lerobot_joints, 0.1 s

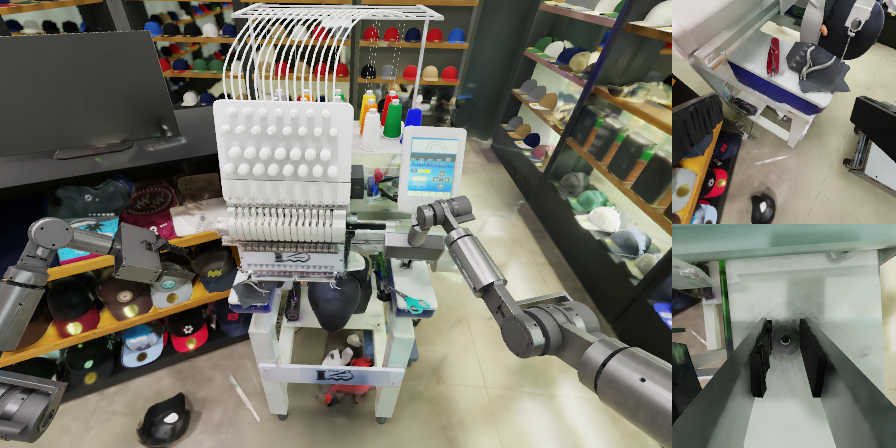R joints 154 -86 -93 -34 -10 79 20, 785 -231 15, 37 -4 -93, -9 -100 0, 20. L joints 52 59 -83 -87 -57 86 35, 675 407 127, 36 -65 -67, -88 -48 -1, 95. Torso joints 170. Base. Camera 58 -1 766, 78 0 -63, 0 -100 1
{"right_j1.pos": 153.5, "right_j2.pos": -86.2, "right_j3.pos": -92.8, "right_j4.pos": -34.0, "right_j5.pos": -10.4, "right_j6.pos": 79.0, "right_j7.pos": 20.0, "right_grip.pos": 20, "left_j1.pos": 51.6, "left_j2.pos": 59.0, "left_j3.pos": -82.8, "left_j4.pos": -86.5, "left_j5.pos": -56.5, "left_j6.pos": 85.9, "left_j7.pos": 35.0, "left_grip.pos": 99, "t1.pos": 170.0, "forward.pos": 0.0, "left.pos": 0.0, "turn_left.pos": 0.0}

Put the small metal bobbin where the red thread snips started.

{"right_j1.pos": 153.5, "right_j2.pos": -86.2, "right_j3.pos": -92.8, "right_j4.pos": -34.9, "right_j5.pos": -10.4, "right_j6.pos": 79.9, "right_j7.pos": 20.0, "right_grip.pos": 0, "left_j1.pos": 51.6, "left_j2.pos": 59.0, "left_j3.pos": -82.8, "left_j4.pos": -86.5, "left_j5.pos": -56.5, "left_j6.pos": 85.9, "left_j7.pos": 35.0, "left_grip.pos": 100, "t1.pos": 170.0, "forward.pos": 0.0, "left.pos": 0.0, "turn_left.pos": 0.0}
